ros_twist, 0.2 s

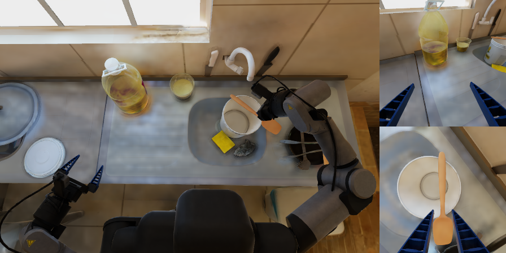R 478 -269 155, 28 18 -94, 78 -62 11, 34. L 245 412 182, 89 -36 -27, -38 -93 -1, 101. Camera 137 2 999, 30 3 -95, 1 -100 -3

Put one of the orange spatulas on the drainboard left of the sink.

right_twist: {linear: {x: 0.014, y: 0.005, z: -0.061}, angular: {x: -0.05, y: 0.02, z: -0.01}}
right_gripper: {position: 0.034}
left_twist: {linear: {x: 0.000, y: 0.000, z: 0.000}, angular: {x: 0.00, y: 0.00, z: 0.00}}
left_gripper: {position: 0.101}
